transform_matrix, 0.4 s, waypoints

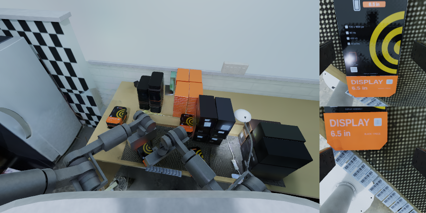R 444 17 49, 19 13 -97, 56 -83 0, 94. L 524 99 39, 0 0 -100, 57 -82 0, 94. Base. Camera 61 1 911, 69 0 -73, 0 -100 0
right matrix: 0.803 0.564 0.194 0.444 0.548 -0.826 0.132 0.017 0.235 0.000 -0.972 0.049; gripper: 0.094
left matrix: 0.819 0.573 0.000 0.524 0.573 -0.819 -0.003 0.099 -0.002 0.002 -1.000 0.039; gripper: 0.094
base: 0.000 0.000 0.000

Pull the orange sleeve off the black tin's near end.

right matrix: 0.799 0.569 0.193 0.462 0.553 -0.822 0.135 0.062 0.235 -0.002 -0.972 0.035
left matrix: 0.819 0.573 0.000 0.530 0.573 -0.819 -0.003 0.104 -0.002 0.002 -1.000 0.033
base: 0.000 0.000 0.004
